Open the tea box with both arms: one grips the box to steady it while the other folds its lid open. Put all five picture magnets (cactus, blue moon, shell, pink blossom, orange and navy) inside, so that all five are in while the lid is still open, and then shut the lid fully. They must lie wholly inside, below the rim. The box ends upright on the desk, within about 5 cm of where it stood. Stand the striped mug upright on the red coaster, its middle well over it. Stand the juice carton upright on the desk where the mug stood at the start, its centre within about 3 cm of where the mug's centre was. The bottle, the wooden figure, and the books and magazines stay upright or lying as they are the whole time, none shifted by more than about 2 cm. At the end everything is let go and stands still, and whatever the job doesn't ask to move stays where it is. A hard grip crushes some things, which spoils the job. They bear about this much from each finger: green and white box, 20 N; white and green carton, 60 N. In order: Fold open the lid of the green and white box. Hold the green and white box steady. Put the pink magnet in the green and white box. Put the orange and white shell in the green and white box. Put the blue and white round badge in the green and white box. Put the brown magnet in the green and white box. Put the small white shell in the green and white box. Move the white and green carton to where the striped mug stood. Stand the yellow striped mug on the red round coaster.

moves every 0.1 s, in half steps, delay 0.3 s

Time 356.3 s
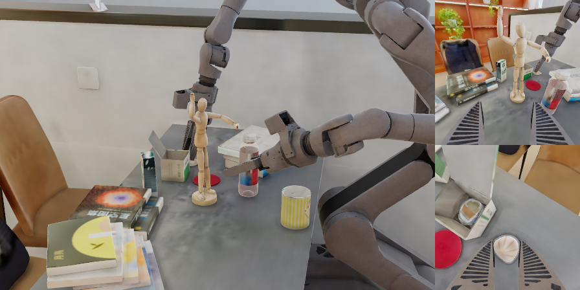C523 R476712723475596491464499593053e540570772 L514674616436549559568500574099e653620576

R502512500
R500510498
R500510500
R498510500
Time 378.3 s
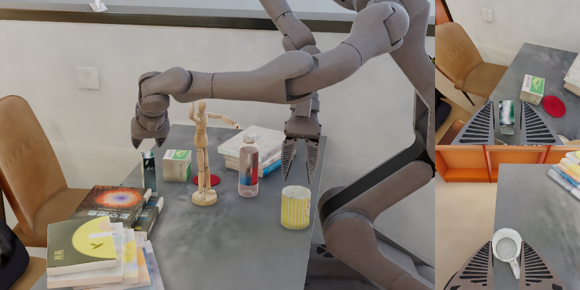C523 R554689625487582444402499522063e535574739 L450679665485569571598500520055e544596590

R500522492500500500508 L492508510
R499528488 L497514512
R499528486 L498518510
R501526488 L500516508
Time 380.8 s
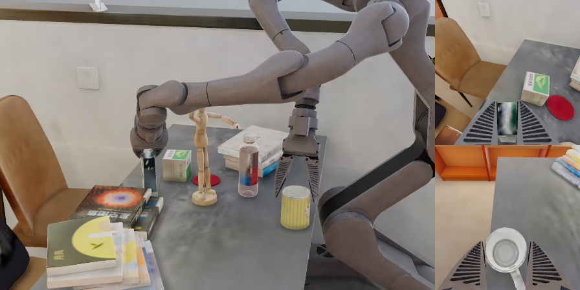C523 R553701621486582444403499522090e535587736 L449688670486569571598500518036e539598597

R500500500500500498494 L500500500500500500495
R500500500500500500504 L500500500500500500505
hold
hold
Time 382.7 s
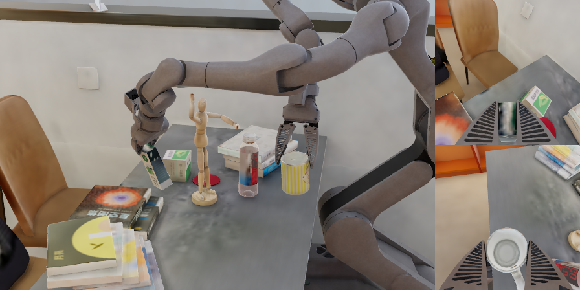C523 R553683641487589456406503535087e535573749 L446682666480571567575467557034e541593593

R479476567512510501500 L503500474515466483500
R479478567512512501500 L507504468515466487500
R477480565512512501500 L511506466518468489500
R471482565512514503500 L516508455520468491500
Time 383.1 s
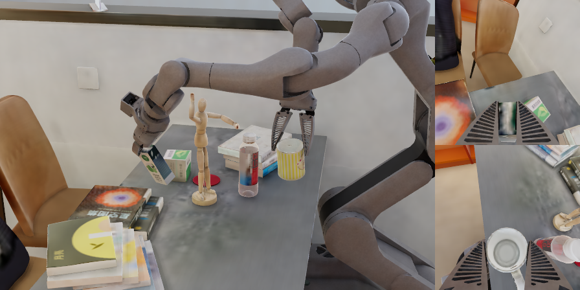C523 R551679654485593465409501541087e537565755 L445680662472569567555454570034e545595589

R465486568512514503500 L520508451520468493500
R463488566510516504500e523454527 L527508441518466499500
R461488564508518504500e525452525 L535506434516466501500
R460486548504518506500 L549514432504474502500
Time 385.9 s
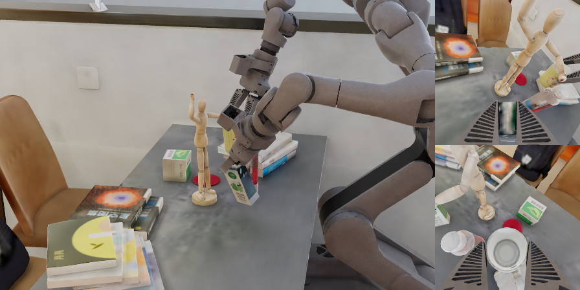C523 R512675690460590486452493588087e548548773 L508678627470569566560460569034e613600560

R476510499494508502500 L558506509500514500500
R476512501494508504500 L556506510500514502500
R470514499492510504500e492510494 L564502507496518510500e554504506
R466518499492512504500e490512490 L581504511498520510500
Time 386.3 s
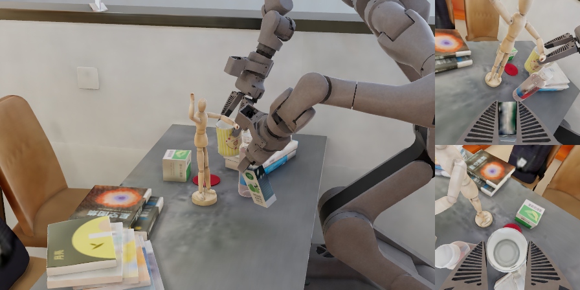C523 R507677690457589484458496591087e547550773 L521678628475569568568462563034e622600560

R476510497496508502500 L557502512500514504500
R476520497494508504500 L554504510498514508500
R466528495492510506500 L564504507495520516500
R468530497494510504500 L564506509497520514500e554472510
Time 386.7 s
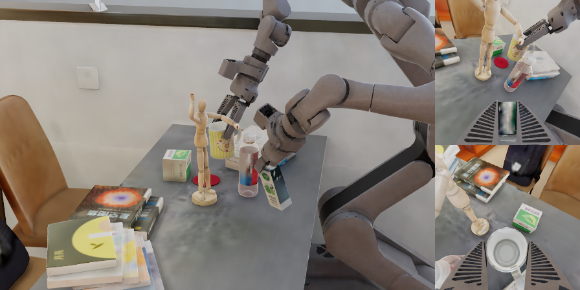C523 R501679690453587483464499593087e546553773 L533679629479569569576467556034e631600561

R470540497496506504500 L560508507495520518500e555464512
R468548499498504506500 L560514507493522522500
R482538499 L544510508497514516500
R490534496500500504500 L522508507499508514500
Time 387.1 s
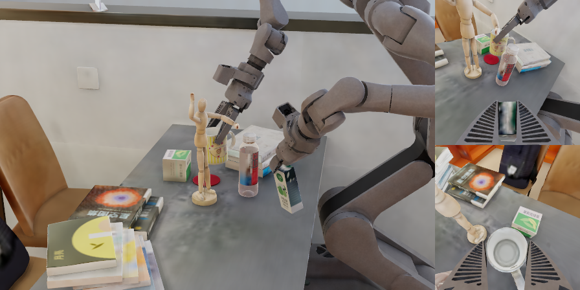C523 R495684689449585483470501595087e543558771 L543680629481570569586478546034e641598563

R488534499 L510510504497508516500e518474505
R490534500502498504500 L506510504497506518500e514468501
R492528500e491512480 L510510504497506514500
R494520500e493506482 L508508502498504508500
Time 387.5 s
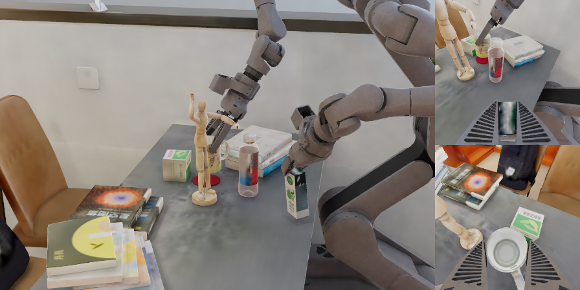C523 R492691689447583483471501596087e541564769 L550683630478570568592491539034e649596566

R496516498 L502506504
R498516500 L498510502
R500516502 L496510500e488484493
R500510500 L494504500e488480493
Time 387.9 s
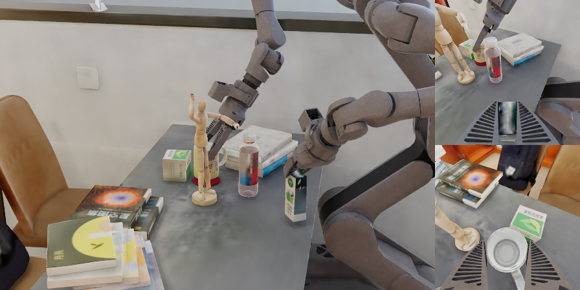C523 R490695689446582483470500595087e539566766 L552685630475569568594499535034e652592566

R498508498 L500504504
R498510498 L498506504
R498508498 L498504504
R500506498 L496502502
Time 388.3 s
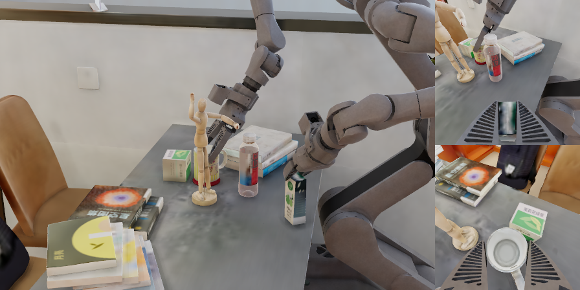C523 R490698689446582484471500596087e538568765 L551687630475569567594500535034e650591566

R498506498 L496502500
R498506500
Re498498492 L496500500e494490496
Re498496492 L496500500e496490496
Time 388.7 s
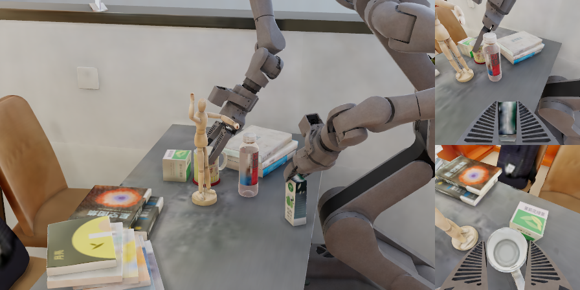C523 R490699689446582484471500596087e538569765 L552688630475569568594499535034e649590565

hold
hold
hold
hold
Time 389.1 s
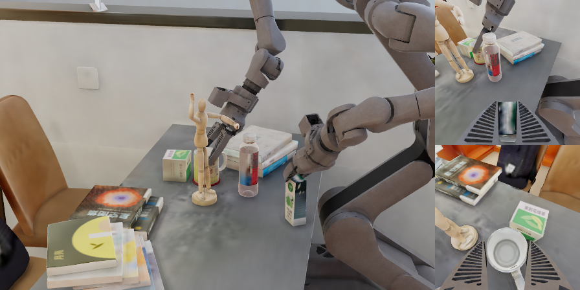C523 R490700689446582484470499595087e538569764 L552688630475569568594500535034e649590565

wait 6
R498500498500500502519 L498500498500500500528
R498500498500500502519 L498500498500500500528
R500500502500500500514 L500500500500500500517
R500502504
hold
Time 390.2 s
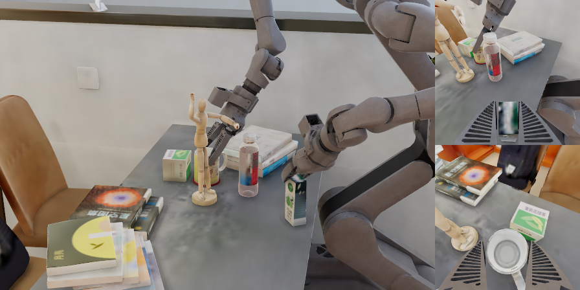C523 R490699688445582483470499595097e538569763 L551688630475569568594500535051e649589565

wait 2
R510474504 L505472488
R522448507 L511446474
R524426509 L519436465
R522420507 L522432463
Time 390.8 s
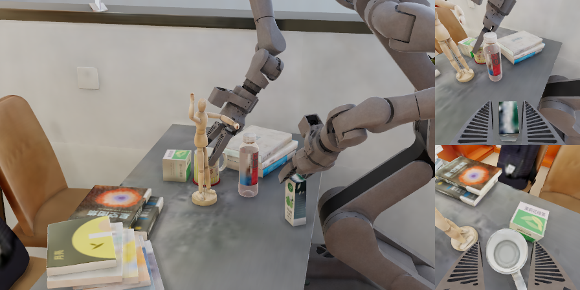C523 R491699689445582483470500595105e538568764 L551687629475569568594500535060e649589565

R510448504 L515460479e514464507
R500476500 L508492496e500474500
R498494500 L506504502
R500496498
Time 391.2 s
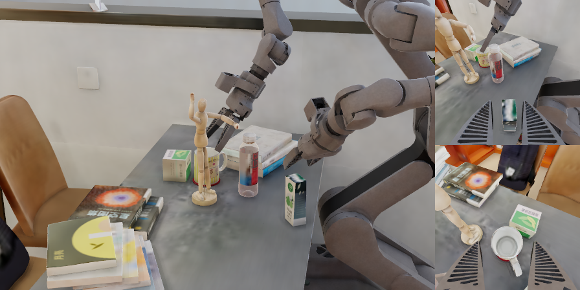C523 R496688691446582483470499595105e542559767 L553674623474569568594500535060e655585568

R500496498
R500496498
R498496498
hold
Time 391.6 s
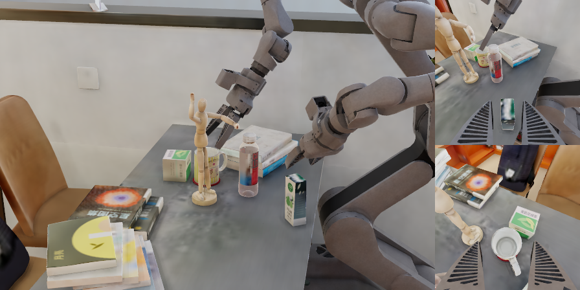C523 R496686691445582483470499595105e542558768 L554674622475569568594500535060e655582568

hold
hold
hold
hold
hold
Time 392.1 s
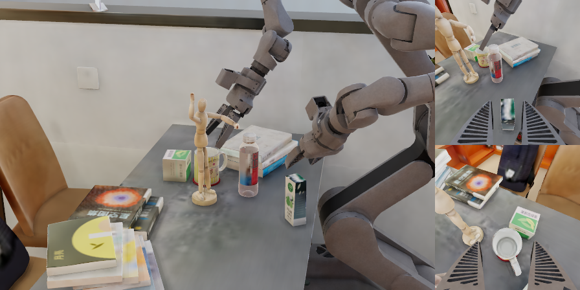C523 R496686690445582483470499595105e542558768 L554674622475569568594500535060e655582568

hold
hold
hold
hold
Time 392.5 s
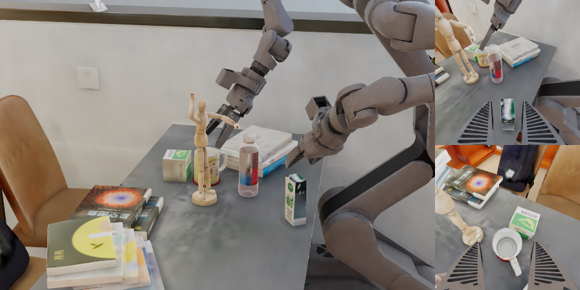C523 R496686690445582483470499595105e542558768 L554674622475569568594500535060e655582568

hold
hold
hold
hold
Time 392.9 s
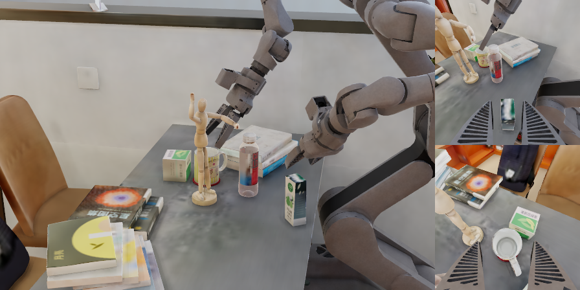C523 R496686690445582483470499595105e542558768 L554674622475569568594500535060e655582568

done
